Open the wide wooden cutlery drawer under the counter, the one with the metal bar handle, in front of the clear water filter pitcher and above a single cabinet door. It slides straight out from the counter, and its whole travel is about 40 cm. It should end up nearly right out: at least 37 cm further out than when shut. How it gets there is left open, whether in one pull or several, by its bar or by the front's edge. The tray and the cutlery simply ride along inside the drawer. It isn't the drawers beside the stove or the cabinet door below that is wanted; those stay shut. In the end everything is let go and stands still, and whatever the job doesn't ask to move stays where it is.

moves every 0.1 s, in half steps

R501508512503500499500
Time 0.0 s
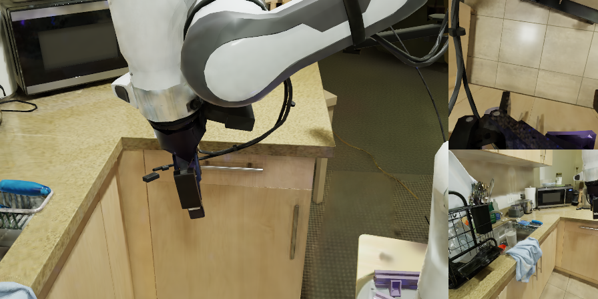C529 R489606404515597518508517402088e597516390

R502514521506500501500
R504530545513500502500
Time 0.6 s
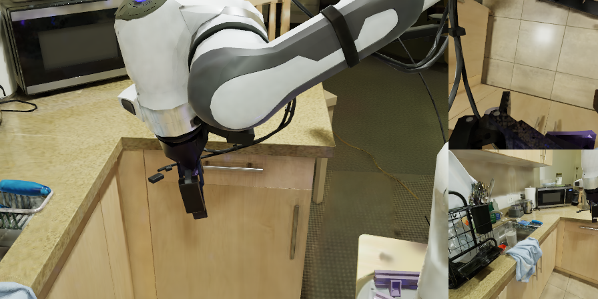C529 R490614416515595528509527404088e595516390

R511558584524502506500
R511556584524502506500
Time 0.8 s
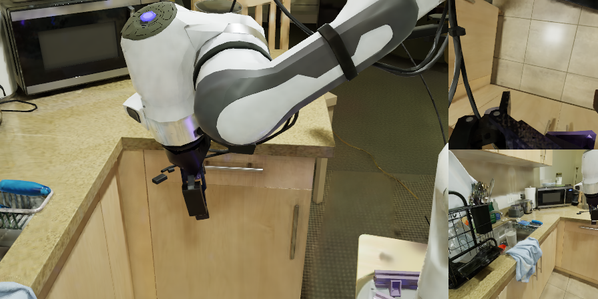C529 R490618422514593534508533406088e594516391

R512554582524502506500
R512556582525502504500
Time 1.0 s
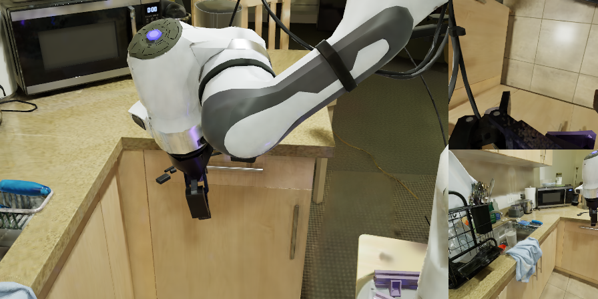C529 R491622428514591539508539408088e593516391

R511556584525502504500
R510554581522502505500
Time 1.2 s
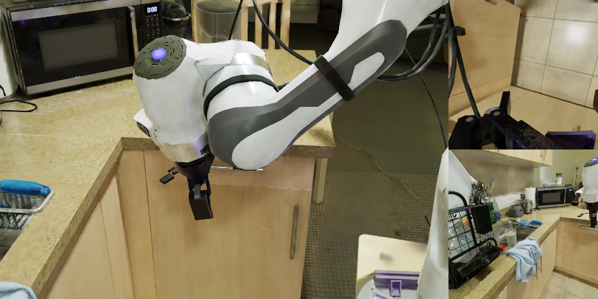C529 R492625434514588545508544411088e591516392

R509554583522502505462
R511554584522502505462
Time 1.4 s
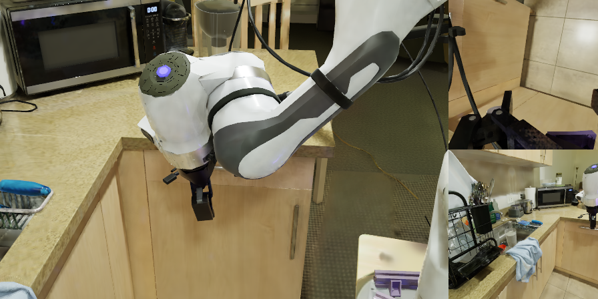C529 R492629440513586550507550413080e589516393

R510554581522500505465
R510554581522500505475
